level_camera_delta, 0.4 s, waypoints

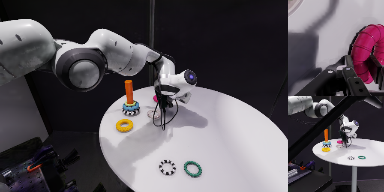R 118 478 810, -23 72 66, -22 -70 68, 28. Camera 501, 0 48 88, 100 1 0

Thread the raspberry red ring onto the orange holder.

R500500501500500500473
